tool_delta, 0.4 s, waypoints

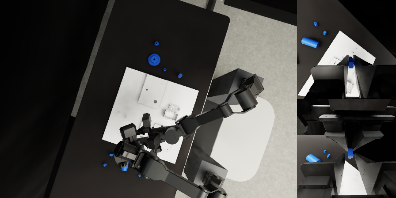R -67 1027 -125, -97 16 -15, -20 -37 91, 25. L -94 1019 -135, -41 88 25, -21 -36 91, 9. Camera 1196, 0 100 4, 100 0 0

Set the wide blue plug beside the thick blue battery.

R503501492500500500499 L500500494500500500493
